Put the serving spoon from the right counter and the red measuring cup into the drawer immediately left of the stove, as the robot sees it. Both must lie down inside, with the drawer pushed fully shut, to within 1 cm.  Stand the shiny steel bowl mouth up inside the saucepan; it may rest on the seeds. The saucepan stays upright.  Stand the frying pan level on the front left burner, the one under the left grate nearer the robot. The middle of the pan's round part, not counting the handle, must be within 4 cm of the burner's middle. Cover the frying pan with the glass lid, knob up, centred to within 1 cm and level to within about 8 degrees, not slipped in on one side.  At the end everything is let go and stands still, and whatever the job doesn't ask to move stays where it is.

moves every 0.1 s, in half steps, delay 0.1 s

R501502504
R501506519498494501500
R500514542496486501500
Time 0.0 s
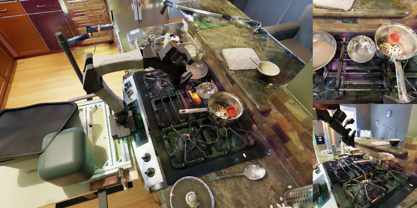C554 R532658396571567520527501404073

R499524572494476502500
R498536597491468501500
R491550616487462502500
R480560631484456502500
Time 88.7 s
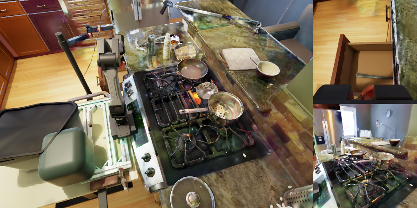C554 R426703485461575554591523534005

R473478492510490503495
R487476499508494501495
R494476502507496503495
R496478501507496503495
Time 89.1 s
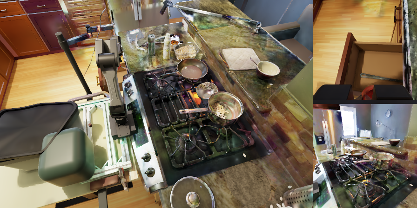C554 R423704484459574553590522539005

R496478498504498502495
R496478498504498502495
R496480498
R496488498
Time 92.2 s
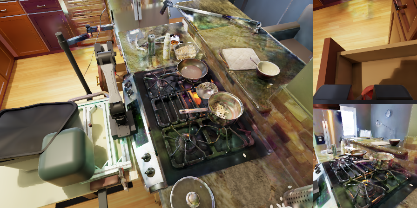C554 R406738501470572563595524518005

R497538551513518505495
R500540542511516505495
R501540533508516504495
R500534532508514504495
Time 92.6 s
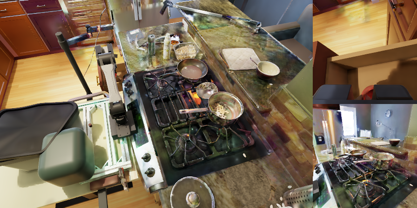C554 R406745506472569567596525513005

R501534526508512504495
R503532522507512503495
R502528520507510503495
R502526520507510503495
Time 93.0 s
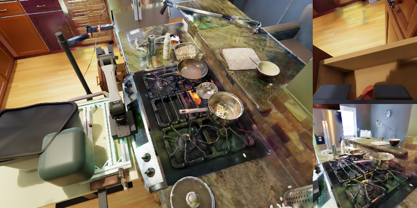C554 R405749508474568568596526511005

R501524519507508503495
R501526519506508501495
R502524516506508501495
R503524515504508502495
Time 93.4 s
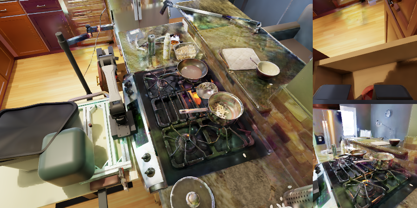C554 R405751509474567569596526510005

R504524512504508502495
R504520512504506502495
R504518509503506500495
R505518507503506500495
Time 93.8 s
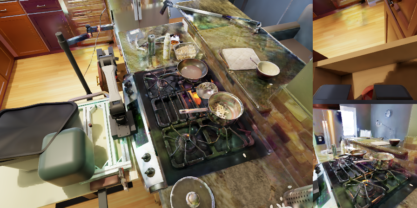C554 R405752509474567570596526510005

R505518507501506502495
R505518507501506502516
R505518507501506502516
R505518504500506500515
R506512501
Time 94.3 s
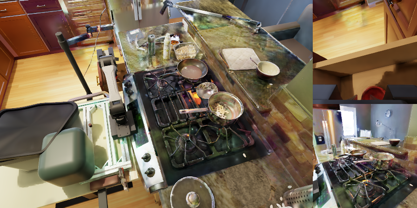C554 R405754510475566571596527509022

R504504502
R502496506
R499494506
R500496503
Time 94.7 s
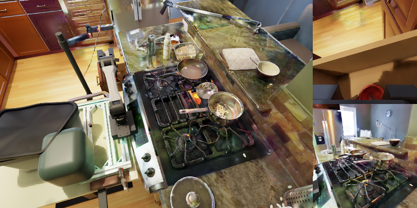C554 R406755510476566571596527507021

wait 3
R500492497
R502484496
R503472493
R504458492
R496420483498496494500
R487380482499492488500
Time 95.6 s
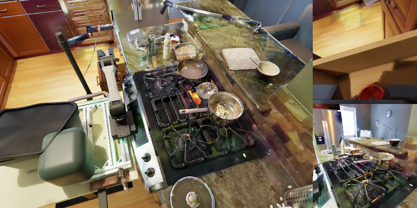C554 R406754509477567571596526507021

R462348478499486481490
R442338473499482474490
R420366456491480470493
R412398442486480466500
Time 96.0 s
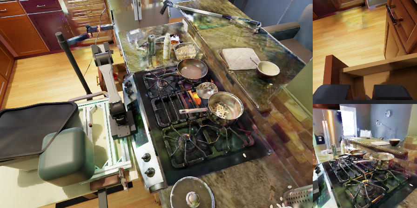C554 R399733508477567571597520513008

R422446435479488471490
R440480429475494476500
R462498439477500482500
R466518445476506487500
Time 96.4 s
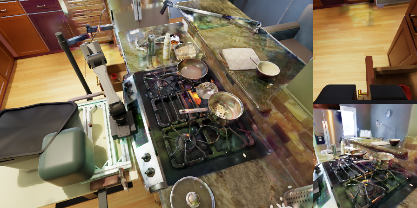C554 R381722502477572566597511522000

R463536451476510490500
R471542459477508492500
R484566457474510484500
R501578460471514479500
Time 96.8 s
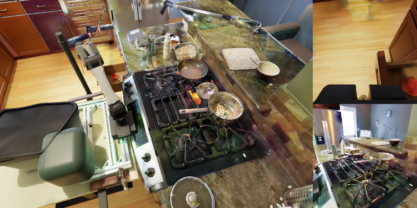C554 R374723498481576562598510518000

R525578470471516466500
R541574471474516457500
R565556471477512447500
R582542474482510439500
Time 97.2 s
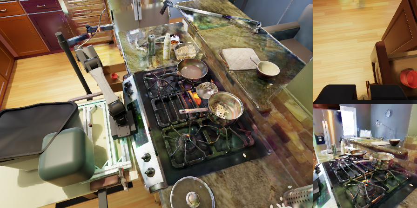C554 R375732498495583555599499510000

R599528481486506439500
R610518489489502436500
R596516486490500448500
R603514493490500448500
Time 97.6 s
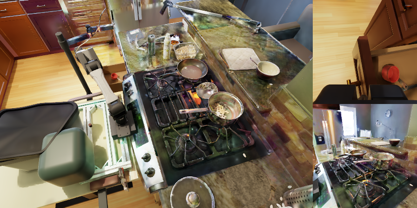C554 R384735498515583553597478507000

R624514498491502443500
R639514502493504439500
R658514506493504434500
R672512508495506430500
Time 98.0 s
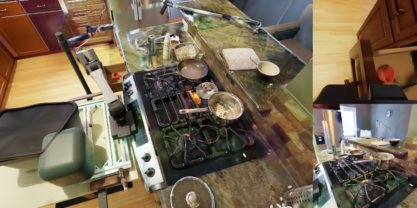C554 R389735500523581554594467509000

R652512503493506439500
R650512501493508441500
R652510503493506441500
R654508504492504440500
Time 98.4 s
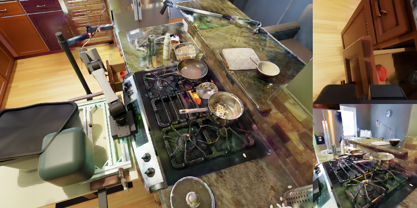C554 R402735504537574556587451506000

R644508499491504443500
R646508499489506446500
R649506500489506446500
R625506493488506455500
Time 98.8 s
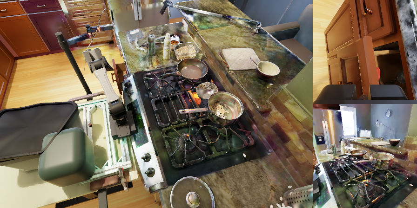C554 R414735507548565559578438505000

R616506491488506459500
R612504489488506462500
R601506487487506465500
R594504485486506470500
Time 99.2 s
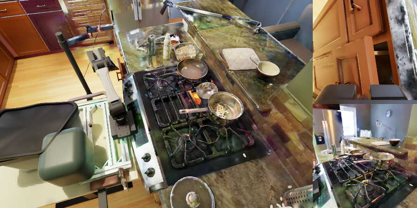C554 R424735510555559560571430504000

R589504484486508473500
R586504483487508475500
R582504481487508478500
R579504481487508478500
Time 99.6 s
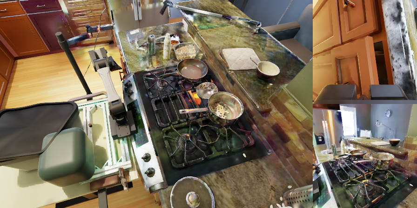C554 R430735511557556560568426504000

R575504479486508480500
R574504480485508482500
R573504478486508483500
R570504478486506483500
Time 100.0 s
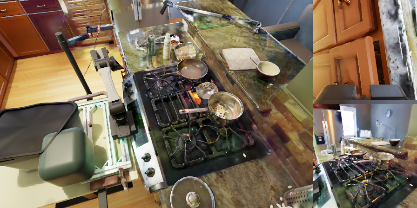C554 R433735512559554560566425504000

R567504477484506484500
R562504476485506486500
R555502478486508488500
R550502477486506488500
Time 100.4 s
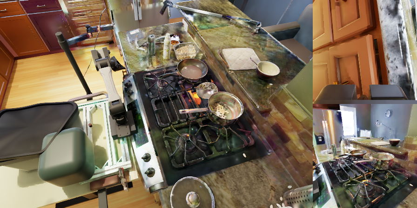C554 R436735512560553560565424504000

R547502477486506488500
R547502477486506488500
R547502477486506488500
R544500476488506489500
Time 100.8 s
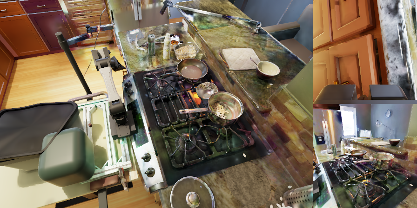C554 R437736512560553560564423504000

R539500480489506491500
R527496486491506494500
R513494491495504496500
R505492494
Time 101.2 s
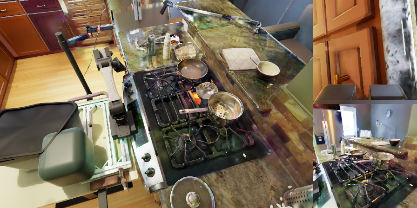C554 R441736510563554556562421506000

R505492494
R499488488
R493484483
R484476474
R474468470498502501500
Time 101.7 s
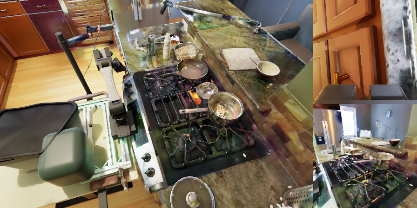C554 R441736509564554555561421507000

R453444450503508510500
R430422439507510520500
R425400433516518533500
R423388432524520544500
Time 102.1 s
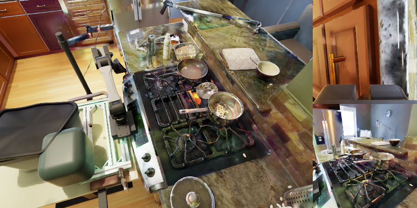C554 R442731499567557547561421508000

R450388433529526551500
R478400430528530554500
R506412432528532554514
R529422433528534554506
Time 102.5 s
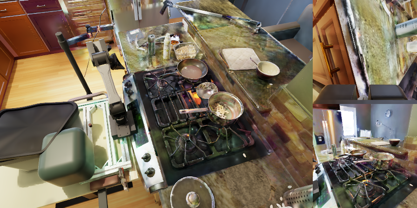C554 R442713486565562544572431491000

R546426440531534551509
R549426448533532547500
R536438467533526543514
R523448481531518537500
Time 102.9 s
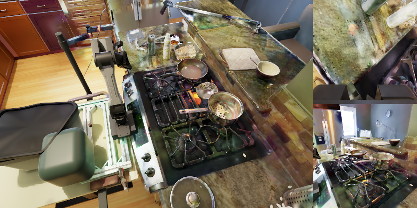C554 R458700472564568536576445467011

R515460490529514534500
R494474499522506528500
R498472501524506527507
R508466501527508525507
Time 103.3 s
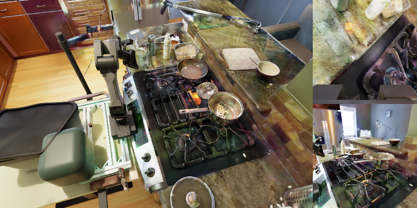C554 R468694465563570533575454453016

R521460495530512525505
R511462505528510522500
R511462509529508521506
R515466507529508521506
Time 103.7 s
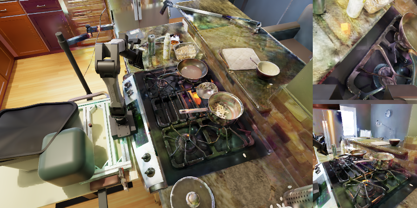C554 R478689459563571531571461441023

R524464500531510522505
R516466508528508519500
R516462513530506518507
R518464512529506516507
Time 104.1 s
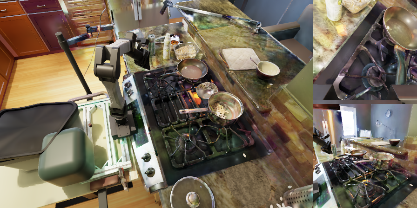C554 R487685454564572528565469431029

R531462505532510517505
R521464509529506514500
R521464512531506512506
R525464514531506512506
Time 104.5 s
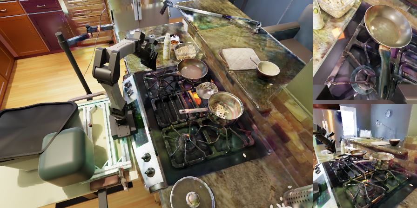C554 R497681448565572526557476422037

R531462512531508512500
R541458510533510509500
R535452519535506507500
R526450530535502505500
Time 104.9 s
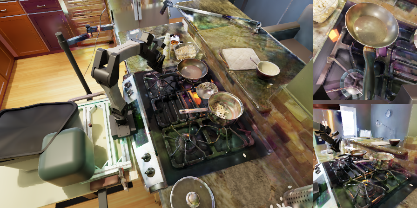C554 R506680442565573521548482414042

R522448538534500503507
R518446546534498500507
R515446548533496499505
R512450548530496498500
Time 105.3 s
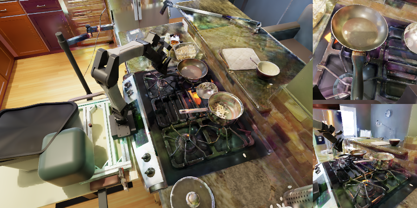C554 R511678438565573519542487410049

R504454554530494498500
R503452557529492496500
R502454555529492496500
R506454554529494496500
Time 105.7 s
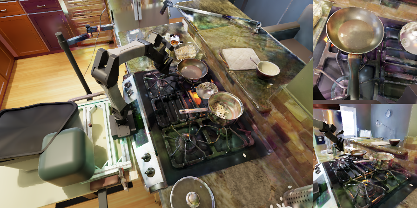C554 R514677436565573519539488409049

R508452553529494496500
R508452556531494495500
R505454555529494496500
R499458557529492496500
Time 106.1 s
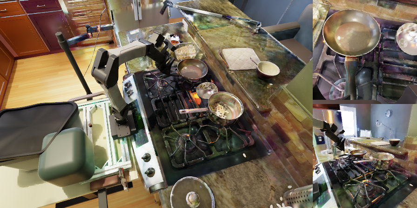C554 R516676435566573518537490408049

R497458558527490496500
R496460559527490496500
R496460559527490496500
R496458559527490496500
R496460559527490496500
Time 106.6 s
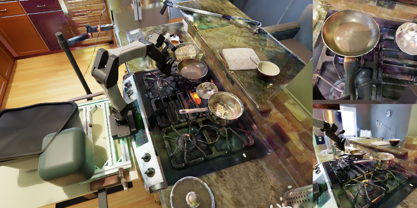C554 R516676435566573519536491407049

R498462553524492495500
R496474540517494496500
R493488522509494499500
R496496508
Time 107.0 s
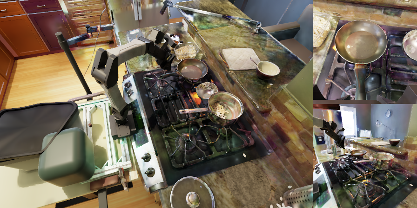C554 R517671442567569528539500408049

hold
R499500496
R499500496
R499502496
R499502496
R499504496
R499504496
R499504496
R499504496
R499504496
R499504496
R499504496
R499504496
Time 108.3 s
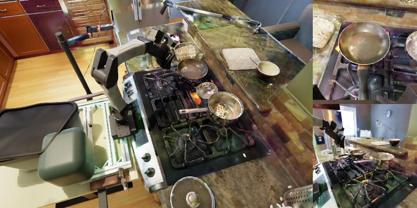C554 R516671443566569530540501408049

R499504496
R499504496
R508518501501502494500
R516532506503502490500
R529556514507500483500
R539562524510500476500
R538540527513500476500
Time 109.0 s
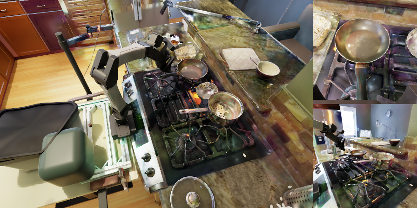C554 R517678442568567529540500408049

R545526532514500475500
R547520538515500477500
R539526531512500482500
R533534523506500488500
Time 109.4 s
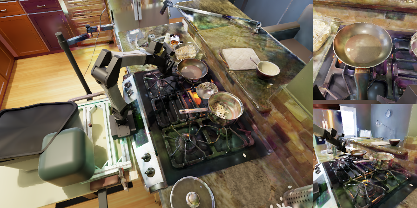C554 R521684444574559532540501408049

R528532519505500489500
R524526517505500489500
R520522511504500492500
R519522509
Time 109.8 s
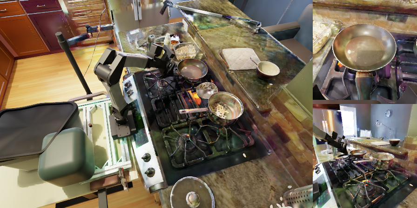C554 R523688447576555534540501408049

R519522509
R517526507
R513530505
R512530504
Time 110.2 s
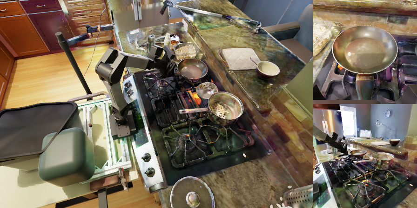C554 R525689448578552535540502408049

R512528504
R510524503
R508522501
R506520501
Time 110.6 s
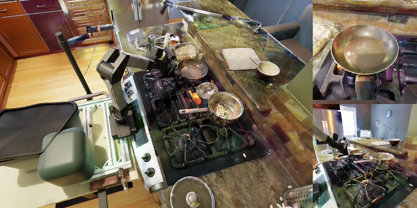C554 R526691448578552535540502408049

R506520501
R504522499
R504522499
R502520499
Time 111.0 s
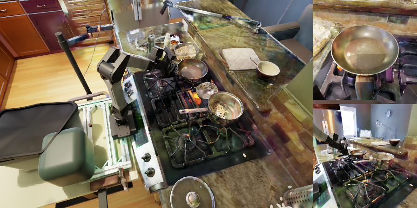C554 R526691448578552535540502408049

R501510502
hold
R501496504
R501496504
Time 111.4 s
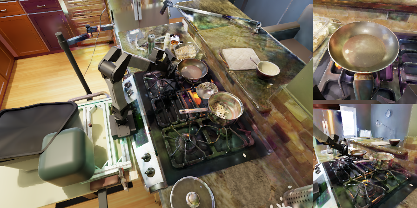C554 R526693448578553534540501408049

hold
hold
hold
R501498502502500499460
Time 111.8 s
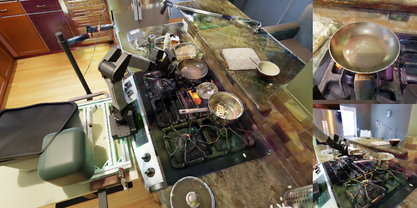C554 R526693448578553535540501408049

R500498500502500499460
R500498500500500500464
R500498500500500500472
R500498500500500500472
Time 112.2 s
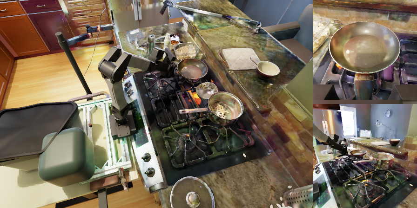C554 R526693448577553535540501409028

R500498500500500500472
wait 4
R497482500500500497490
R494464499502500496490
R477446492503500493490
R461428486504502492490
R440428481505502489490
R427434480508504487490
